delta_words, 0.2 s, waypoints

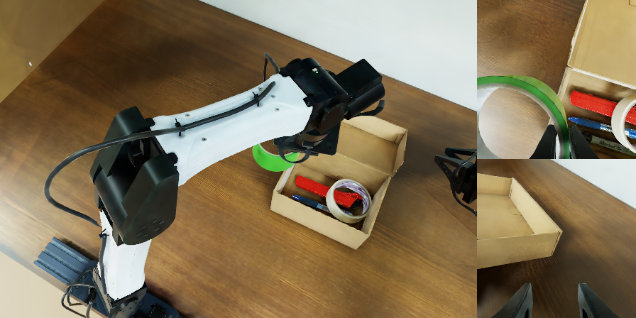R 412 709 382, -55 37 75, 83 14 54, 33. L 113 640 379, 3 94 35, 99 3 -17, 10. Camera 811, 0 88 47, 100 0 0

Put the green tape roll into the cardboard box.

R right 0 tipaway 0 open 1 L right 59 up 6 near 30 tipaway 3 ccw 8 tipright 2 close 10
